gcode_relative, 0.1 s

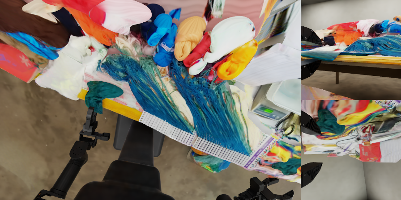R 29 -793 181, 45 -87 -17, -3 -21 98, 59. L 182 303 22, 100 -2 1, 1 0 -100, 31. Camera 475 17 745, -24 -4 -97, 21 -98 -1

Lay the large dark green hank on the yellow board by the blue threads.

T1 G91 G1 X0.0 Y0.0 Z0.0 A0.0 B0.0 C0.0 S59.7
T2 G91 G1 X-5.6 Y0.1 Z0.2 A0.0 B0.3 C0.0 S57.7
